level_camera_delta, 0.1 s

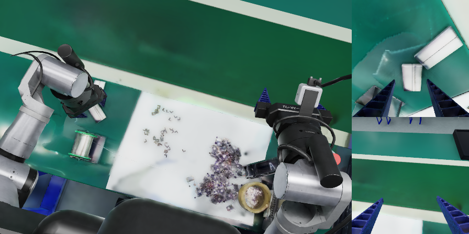R 271 790 187, 8 60 80, 99 3 -12, 103. L -261 1038 193, 4 100 -8, 84 1 54, 60. Camera 1056, 0 99 16, 100 0 0

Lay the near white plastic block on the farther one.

L501503501500500500499
